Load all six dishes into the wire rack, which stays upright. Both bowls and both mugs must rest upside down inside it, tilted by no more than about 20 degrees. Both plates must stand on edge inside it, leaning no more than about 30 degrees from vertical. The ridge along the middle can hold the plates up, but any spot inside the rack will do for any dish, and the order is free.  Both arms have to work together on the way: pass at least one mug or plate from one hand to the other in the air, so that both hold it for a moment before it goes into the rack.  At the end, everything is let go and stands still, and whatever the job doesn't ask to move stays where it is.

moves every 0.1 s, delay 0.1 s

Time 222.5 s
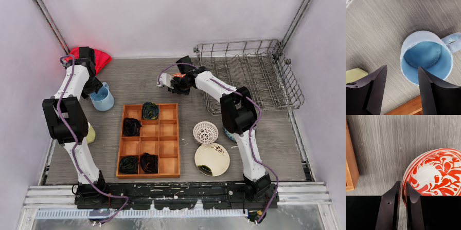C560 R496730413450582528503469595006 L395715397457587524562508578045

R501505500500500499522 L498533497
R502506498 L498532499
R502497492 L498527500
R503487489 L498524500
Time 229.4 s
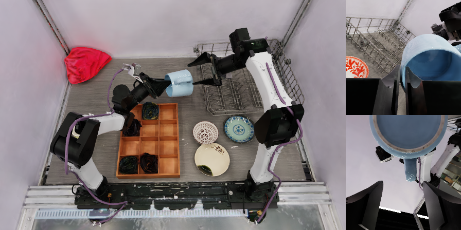C560 R510661381415552502524543413061 L488681393574482564549448429004

R493509495505502499500
R491513493508503499500
R488511490510503499500
R483501493511503499500
R480497497510503499500
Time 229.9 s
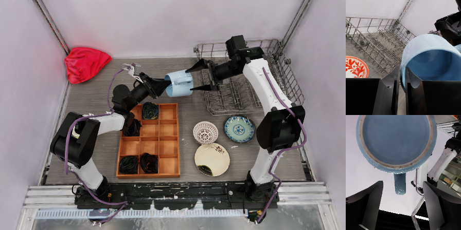C560 R507667379415552503524545414061 L488681393574482564549448429004

R483498501507504499500
R485502501504504499500
R489501501502505499500
R490499500503504499500
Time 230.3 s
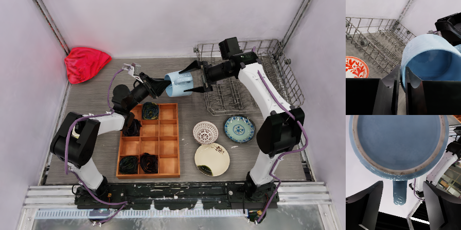C560 R502668378414552505525549416061 L488681393574482565549448430004

R491497498503504499500
R491497497503504499500
R492498497502504498500
R492498497502504498500
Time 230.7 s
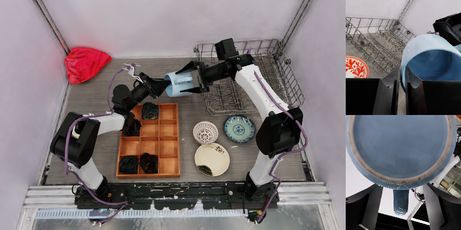C560 R498668378414551506524549416061 L488681393574482565549448430004

R495498498502503498500
R498497499502503499500
R500497499502503499500
R501497500502504499500
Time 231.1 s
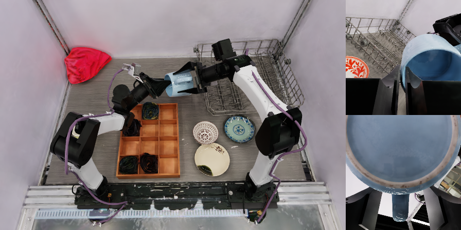C560 R496668377415552506524549416061 L488681393574482565549448430004

R501498500502503499500
R501498499502503499500
R501497499502503499500
R500497498
R501497499501501500460
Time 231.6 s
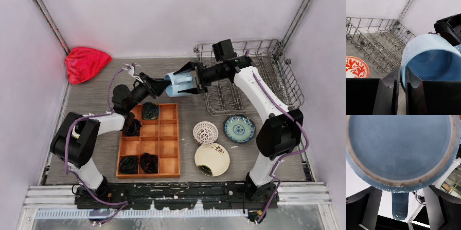C560 R497668378415552508523550416061 L488681393574482565549448430004

R501500500501500500460
R502502501500500500460
R501503501499500499476
R502504499498499499481
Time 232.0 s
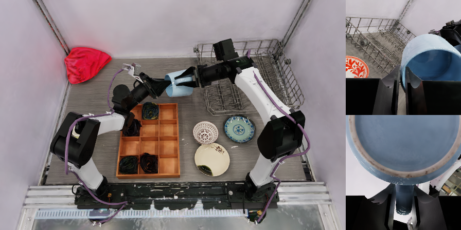C560 R497667378415552511521552417018 L488681393574482565549448430004

R501504498498499499484
R501504498498499499484
R501504498498499499484
R501504498
R501504499
R501503499
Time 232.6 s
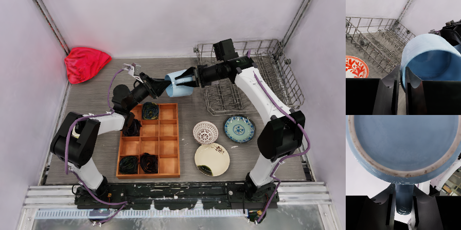C560 R497667378415552510521551417016 L488681393574482564549448429004

R501503499
R500503500
R500502500
hold
hold
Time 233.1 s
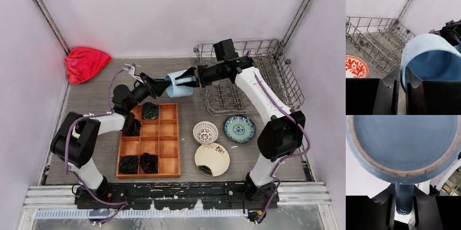C560 R497667378415552510521551417016 L488681393575482564548448429004

R499502500
R499502501
R499502500
R499502500
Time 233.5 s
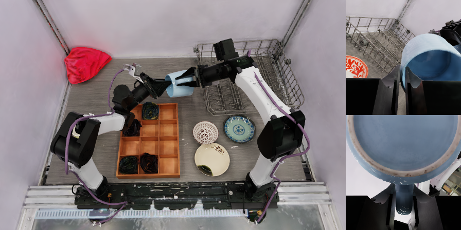C560 R497667378415552510522551417016 L488681393574482564549448429004

R499502500
R499502500
R499502500
R499502500
hold
L500498499
L500498499
R498491498504498503490 L501515499496500503527
R497481498508497506490 L501532499491501506527
R496470496510496509490 L501548497487501510522
R496452497516496513490 L501570495481502515500
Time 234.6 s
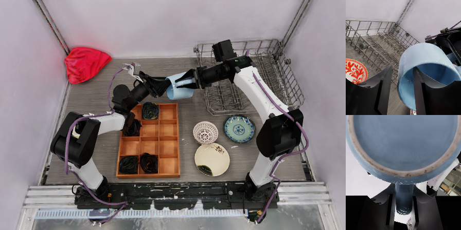C560 R497669377416554507525549417016 L488679394573480565548448429030

R506454505518497512490 L491565489481503514500
R516457512520498511490 L480558484482503513500
R525460521527499508490 L476553476486505516500
R530463529532500504490 L476546469489507518500
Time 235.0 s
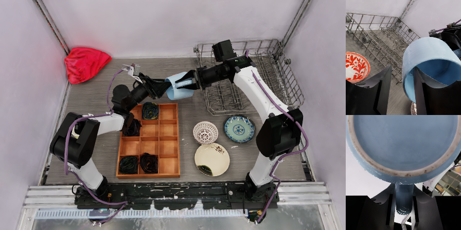C560 R498670377416554508527554420016 L486683393573485566550446433030

R533469536538500499490 L499549465494512526500
R533474541543500494490 L520561462496517534500
R537482546545501489490 L535569463499519539500
R542486552547502485490 L543568463502522541500
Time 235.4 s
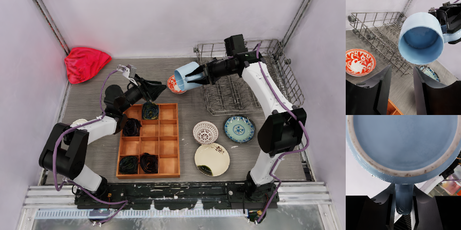C560 R508670386419556519532569436016 L484682388577492563554456428030

R548490558548503481490 L541557464507523540500
R552492564549503479490 L535552466510523540500
R555494569549503476490 L531552465511523539500
R558495572549502474490 L529554462511524539500
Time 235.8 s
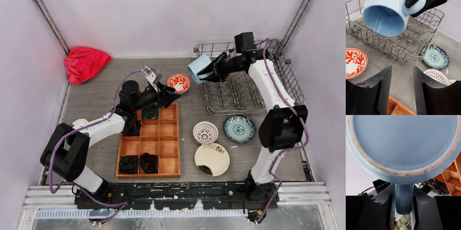C560 R522679397431564535549576456016 L498685381587507549550483415030

R559497574549501472490 L525555461510525539510
R559497575548500471490 L522557461510525539510
R556498574547498469490 L516566460509525541508
R552500573545497468490 L512577458507525543500
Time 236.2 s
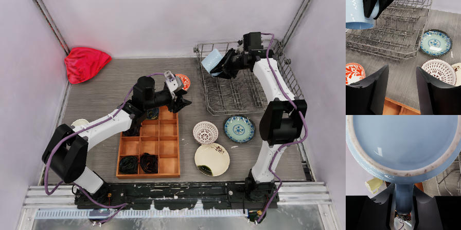C560 R538691411448569551570568479016 L509684374591520536534512407039

R545501570542495468490 L505585457505526545500
R539498569541494468490 L500585456505526545500
R530492568541492469490 L495580456505527544500
R524486568542491469490 L491575455506528543500
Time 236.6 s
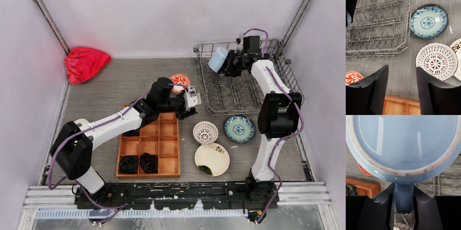C560 R548705423463571560589545501016 L517693366588542524510532406040

R516481566541491471490 L488571455506530543500
R510478565540491473490 L484569455506530543500
R503477558537493479490 L481567456506531542500
R500477553534494485490 L477565457506531542500
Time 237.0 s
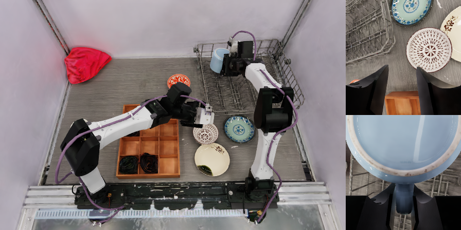C560 R552717433473569567596516522016 L521700359577562514481544413040

R503478544529498491490 L475561460506531541500
R505479539525501495490 L473558462505530540500
R507478533521504499490 L472555466503527536500
R505479529519505501490 L471553469501524533500
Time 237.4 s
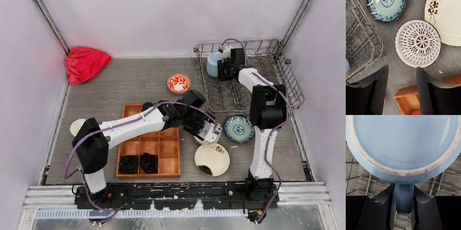C560 R552728436476569568595502532016 L523706354563577510452548427040

R504481524515505502490 L471552473498520529500
R504485520513506503490 L473551475496517526500
R504493513508506503490 L474546477494514523500
R505503506503507502490 L475541477493511520500
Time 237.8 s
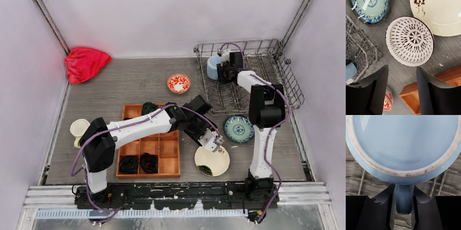C560 R552732436477570568594499533016 L522710352553585509438546437040

R505502505502507503490 L475537477492510518500
R505501505502507503490 L476535476491509516500
R504500505503507503490 L476534476491508516500
R504498505503507503490 L476534476490508516500
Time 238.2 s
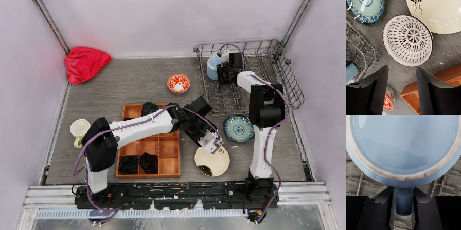C560 R552733436477570568594499533016 L522712352550586509435545439040

R504497506503507503490 L476533477490507515500
R504497506503506504490 L478528479491506514500
R504496506503506504490 L480520482492504510500
R504495506503506503490 L484513485493502508500
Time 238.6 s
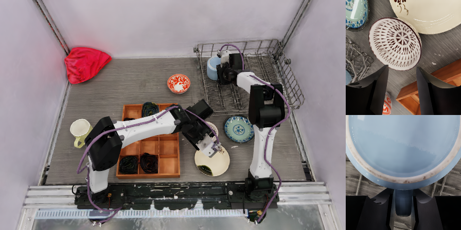C560 R552734436477570568595499532016 L520717349543590504428537441040

R504495505503505502490 L487509489495500505500
R503495504502503501490 L491505494497500503500
R503495503 L495503497
R502496503
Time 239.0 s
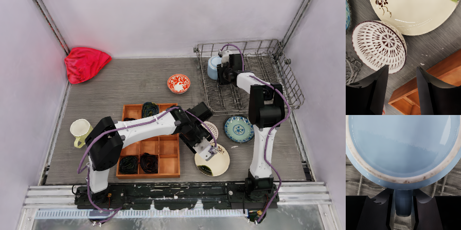C560 R552734436478568570596501529016 L516721346538592498425530441040

R501496502 L501496501
R500496502 L502496502
R500496502 L502496502
R501496502 L502496502
R501496502 L502496502
R501496502 L502496502
R500496502 L502497502
R500496502 L502497502
R500496502 L502497502
R500496502 L502497502
R501496502 L502497502
R501496502 L501497502
R501496502 L501497501
R500496502 L501497501
R500496502 L500497501
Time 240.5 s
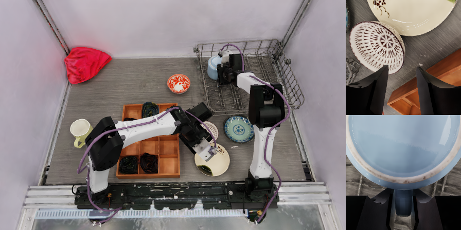C560 R553734436478568570596502528016 L516721346538592498425530441040

R500497502 L500498501
R500497502 L500498501
R500497502
R500497502
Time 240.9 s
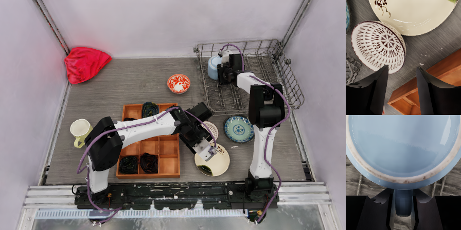C560 R553734436479568570596501528016 L516720346539592498425530441040

R499497502
R499497501
R498497501501500501524 L502508501
R499497501501500501524 L503515501
R499497501501500501522 L505522502
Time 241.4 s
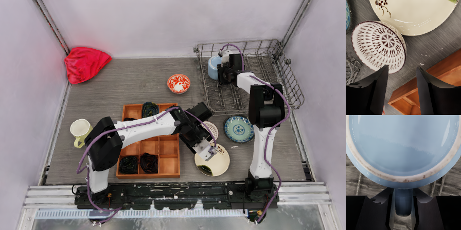C560 R553733437480568570596500528027 L517720346539592499426531441040

R498499499 L504530503
R498501498 L504535503498499503500
R498501498 L503540503498499504500
R499501498 L502539502498499504500
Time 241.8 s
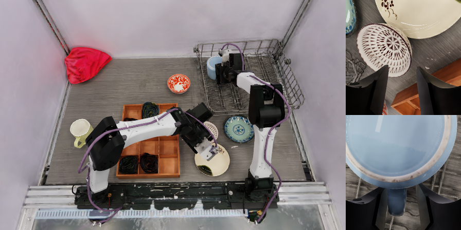C560 R553733437480567571596500528039 L519722347542591500426534442040

R499501498 L500536501498499504500
R499501498 L499528501498499504500
R499501498 L498523500498499504500
R499501498 L496522499498499504486
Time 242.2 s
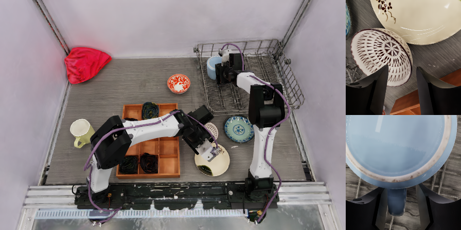C560 R553733437480567571596500528039 L520727348542591500426534442040

R499501498 L495520498498499504486
R499501498 L495520498497499504490
R500501498 L495520498497499504500
R500501498 L495518498498499504500
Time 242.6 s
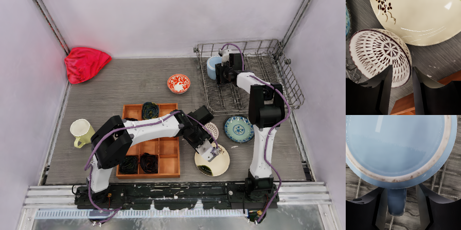C560 R553733437480567571596500528039 L521728348542591500426534442027

R500501498 L496514497498499503500
R500493495 L497504498499500502474
R501485491 L498495500500500500474
R502475487 L499493500500500500484
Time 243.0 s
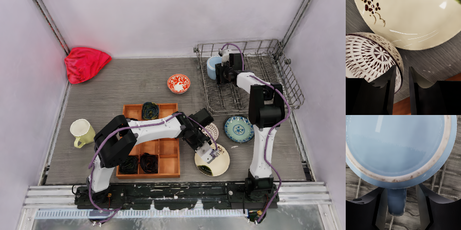C560 R553732437480567571596500528039 L519733348539592498426530440010

R503468483 L499494500
R504465478498500501500 L499494499
R506466474496500502500 L499494499
R505476469493504509500 L501480500501500499497
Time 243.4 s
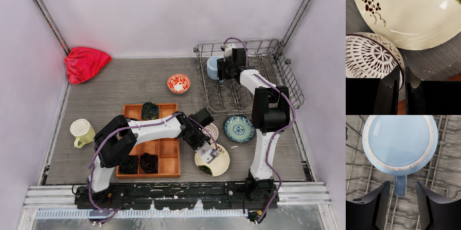C560 R553719435479564574596499528039 L519733348539592498426530440004

R504485465490507516500 L502466501
R500496464488510522500 L503450499500498496497
R496502466487511525500 L506434499500496492497
R491503469487511527540 L510432497498489483497
